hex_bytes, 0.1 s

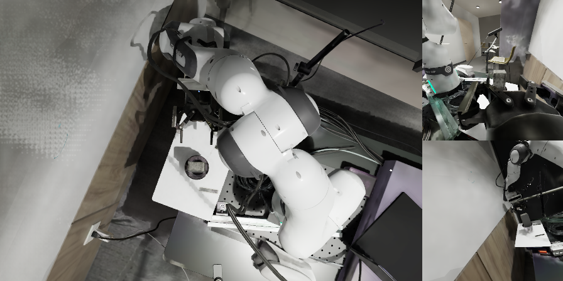R -36 1328 53, -5 9 -99, -100 -3 5, 81. Camera 1545, 0 100 5, 100 0 0

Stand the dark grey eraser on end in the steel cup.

8027F880480080080016D
